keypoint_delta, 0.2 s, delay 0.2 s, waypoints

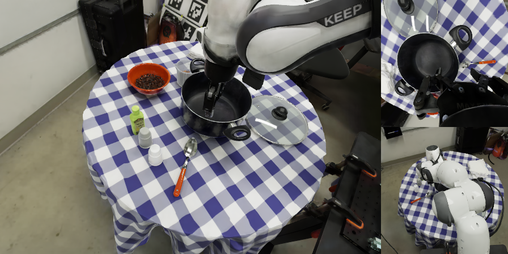R 115 418 390, 9 100 -1, -37 2 -93, 82. Camera 573, 9 80 59, 99 -11 0

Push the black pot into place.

R556511581550502403464474456
